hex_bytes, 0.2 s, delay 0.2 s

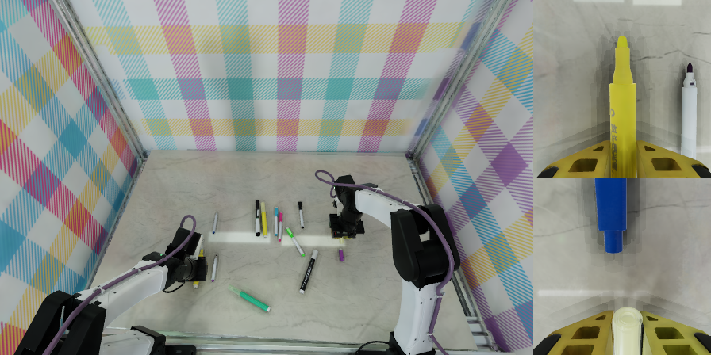R 231 851 440, -3 100 3, 100 3 -3, 13. L -227 843 327, 6 93 36, 100 -5 -3, 14. Camera 868, -1 77 63, 100 2 0

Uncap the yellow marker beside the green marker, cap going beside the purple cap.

8027FC802800800800FFF7FD7FA8018087FF80BFFF
